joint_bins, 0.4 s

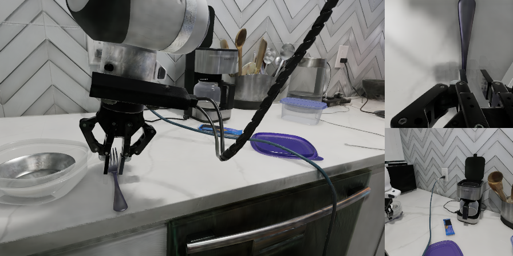R joints 21 -3 0 -136 13 138 22, 471 207 32, 3 17 -98, 19 97 18, 22. Camera 44 316 254, 79 -52 -31, -54 -84 5

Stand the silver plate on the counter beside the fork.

136 155 133 189 101 85 116 64
